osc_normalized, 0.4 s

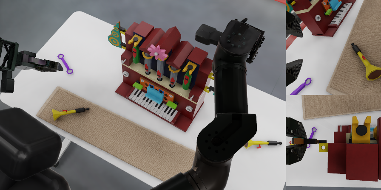R 612 -279 300, 0 0 -100, 100 -4 0, 10. L 438 312 166, 52 -48 -71, -11 78 -61, 50. Camera 5 -327 1204, 42 25 -87, 51 -86 0

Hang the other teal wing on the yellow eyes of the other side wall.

[0.072, 0.053, -0.054, 0.017, -0.003, -0.006, 1.00, 0.000, 0.000, 0.000, 0.000, 0.000, 0.000, -0.06]
